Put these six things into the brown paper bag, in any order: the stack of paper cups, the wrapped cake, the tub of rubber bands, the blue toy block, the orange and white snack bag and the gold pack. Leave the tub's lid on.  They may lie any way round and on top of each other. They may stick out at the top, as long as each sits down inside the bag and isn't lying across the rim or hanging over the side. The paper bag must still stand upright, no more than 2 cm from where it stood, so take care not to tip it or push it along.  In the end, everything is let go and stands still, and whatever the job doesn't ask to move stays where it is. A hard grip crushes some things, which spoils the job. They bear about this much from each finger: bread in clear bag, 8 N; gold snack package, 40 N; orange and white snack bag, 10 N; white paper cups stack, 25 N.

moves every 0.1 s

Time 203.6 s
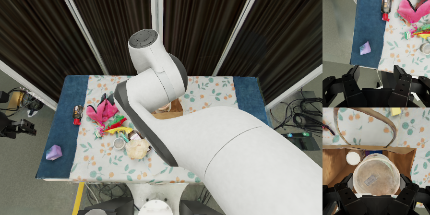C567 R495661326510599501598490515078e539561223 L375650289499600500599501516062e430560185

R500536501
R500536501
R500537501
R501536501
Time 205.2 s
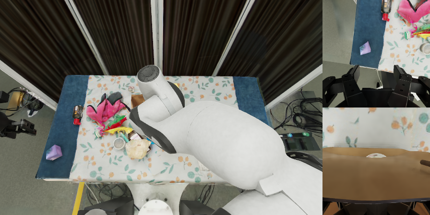C567 R495693326510599501598489515078e537567238 L375650289499600500599501516062e430560185

R500507501
R501505501
hold
R500500500500500500514
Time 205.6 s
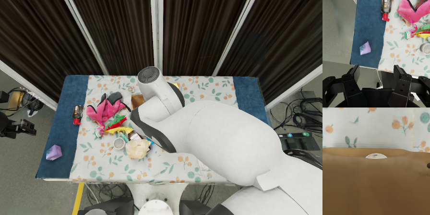C567 R495695326510599501598489515078e537567238 L375650289499600500599501516062e430560185

R500500500500500500507
R500500500500500500507
hold
hold
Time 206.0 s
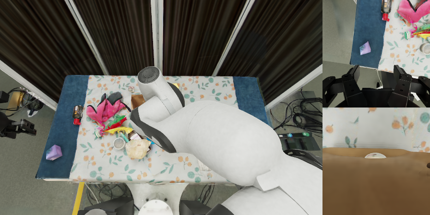C567 R495695326510599501598489515085e537567238 L375650289499600500599501516062e430560185

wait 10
R500487500
R500474500
R500454500
R499445499
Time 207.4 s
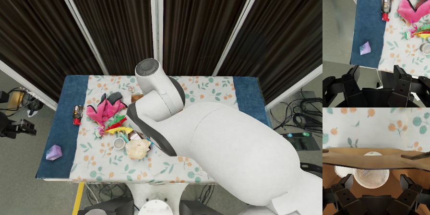C567 R495682327511599502598489515085e538564232 L375650289499600500599501516062e430560185

R499443499
R499445499
R501447498
R502447498
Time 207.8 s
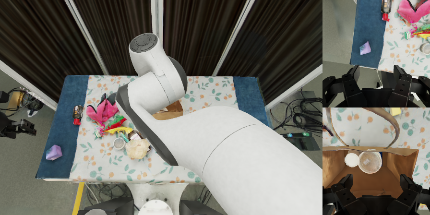C567 R496659327511599502598489515085e540561222 L375650289499600500599501516062e430560185

R516465496499498500500
R529484494499497501500
R537498493499497502500
R521498496
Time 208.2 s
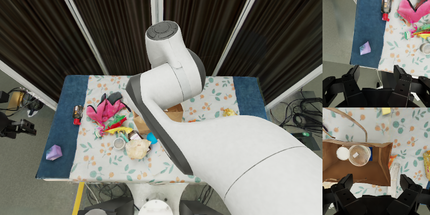C567 R507652325510599501598490518085e542559215 L375650289499600500599501516062e430560185

R518496495500498501500
R524500494500497501500
R538501493500497501500
R525499495500497502500
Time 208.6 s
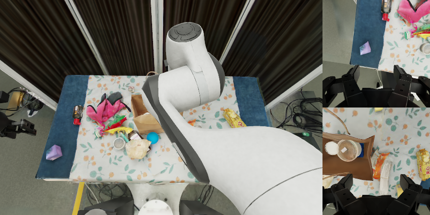C567 R517652323510600501597490521085e543558210 L375650289499600500599501516062e430560185

R520500494500497502500
R525500494500497502500
R538500493500497502500
R524499495
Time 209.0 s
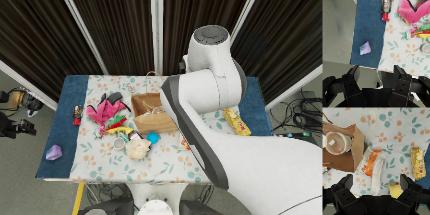C567 R530652320508600501596492525085e545557205 L375650289499600500599501516062e430560185

R518507496500498501500
R521515495500497501500
R533519494500496501500
R523512496
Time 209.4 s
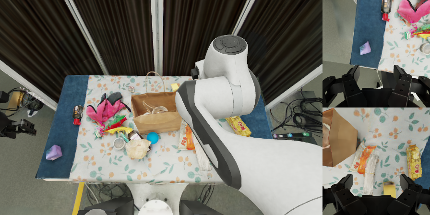C567 R539657319507600500596493529085e546557204 L375650289499600500599501516062e430560185

R518510496501498501500
R521514496501497501500
R532520494500497502500
R522514497
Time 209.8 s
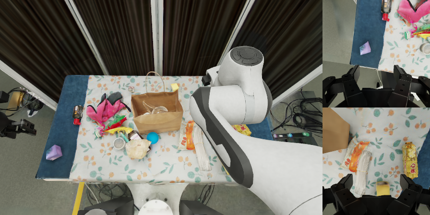C567 R551664316506600501595494532085e548557204 L375650289499600500599501516062e430560185

R517511498500497501500
R520514497500497501500
R531520494500497501500
R523515497
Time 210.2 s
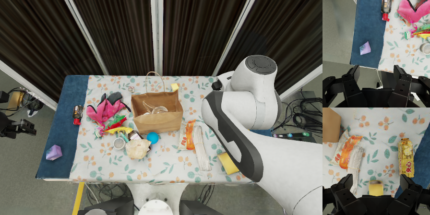C567 R560670314505600500593495535085e549557206 L375650289499600500599501516062e430560185

R518512498501497501500
R521514497500497501500
R532521495500497502500
R522515498
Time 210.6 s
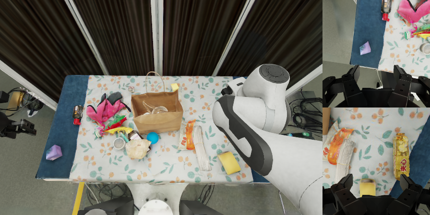C567 R570677313504600500592496539085e551558209 L375650289499600500599501516062e430560185

R518512498500498501500
R520514497500497501500
R531521495500497501500
R522515498
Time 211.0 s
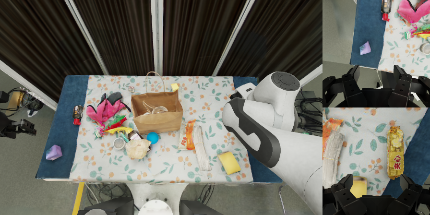C567 R579682311503600500591497542085e553558213 L375650289499600500599501516062e430560185

R518512498500498501500
R521513497500497502500
R531519496500497502500
R522515498
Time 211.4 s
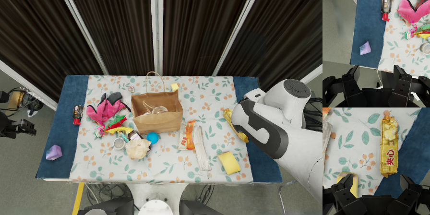C567 R589689309502600499589499545085e555559218 L375650289499600500599501516062e430560185

R513509500500498500500
R511507499500498501500
R516510499
R514509500501498501500
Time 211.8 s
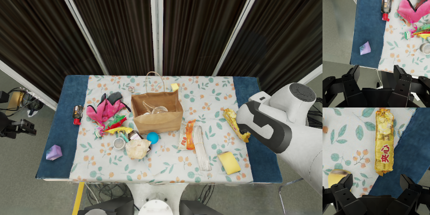C567 R595693308501600499588499547085e557560221 L375650289499600500599501516062e430560185

R508505501
R506503500
R507503499
R507504500
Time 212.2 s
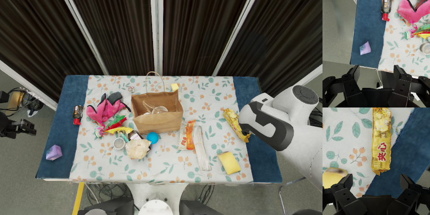C567 R598695307501600500588499548085e558561223 L375650289499600500599501516062e430560185

R506504501500499500500
R506504501
R504503501
R503501500
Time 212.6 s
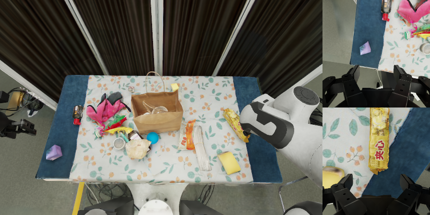C567 R600697307501600499587499549085e559562225 L375650289499600500599501516062e430560185

hold
hold
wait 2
R501514502500500501500
R502529502500501502500
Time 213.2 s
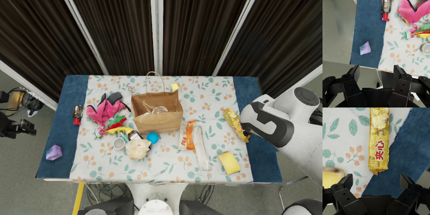C567 R600699307500600499588500548085e559562227 L375650289499600500599501516062e430560185

R502530502
R502526503
R499522503
R500530501
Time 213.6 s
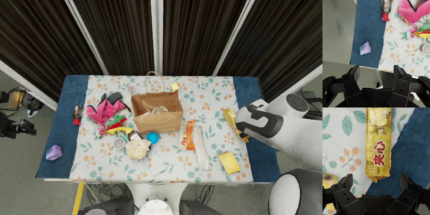C567 R601711308499600499588501548085e561566236 L375650289499600500599501516062e430560185

R501533501
R500522502
R500514502
R500507501
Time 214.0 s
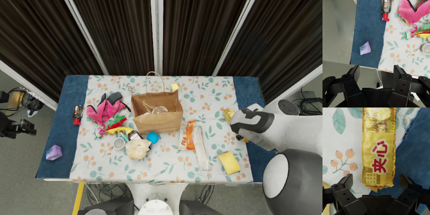C567 R601720308499600499588501548085e563570243 L375650289499600500599501516062e430560185

R500503501
R500500501500501500460
R499499501500501500460
R499500500500500500460
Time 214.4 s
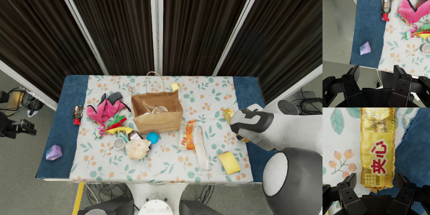C567 R601720308500600499588501547068e563571243 L375650289499600500599501516062e430560185

R499500500500500500460
R500500500500500500460
R500500500500500500460
R500501499500500500460
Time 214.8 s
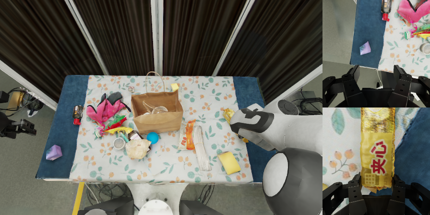C567 R601720308499600499588501547047e563571243 L375650289499600500599501516062e430560185

R500501500500500500460
R500501500500500500460
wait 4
R500490500
R500478499
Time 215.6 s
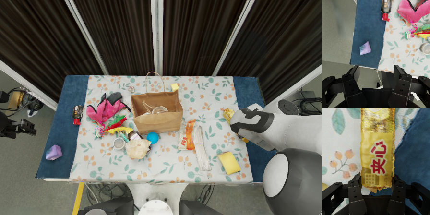C567 R601718308500600499588501547047e563570242 L375650289499600500599501516062e430560185

R500468499
R500466499
R500482500
R500495500
